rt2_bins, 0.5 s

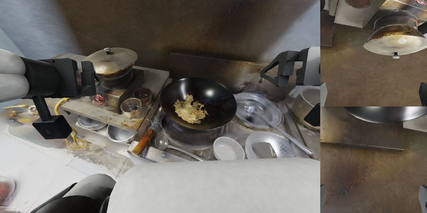R 321 -253 510, 79 -1 -62, 1 100 1, 89. L 317 253 508, 78 0 -63, -1 100 -1, 89. Base. Camera 65 55 678, 68 0 -73, -3 -100 -3

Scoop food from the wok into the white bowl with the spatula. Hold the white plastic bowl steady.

0 128 128 128 128 128 128 2 128 128 128 128 128 128 2 147 123 133
